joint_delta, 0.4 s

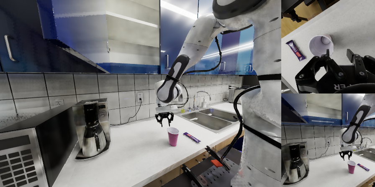R joints 33 3 -23 -149 -11 148 44, 417 55 164, -4 -12 -99, 46 88 -13, 52. Camera -48 442 497, 92 -37 -13, -38 -93 -4

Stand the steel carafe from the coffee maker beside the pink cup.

R571505572538497514511499
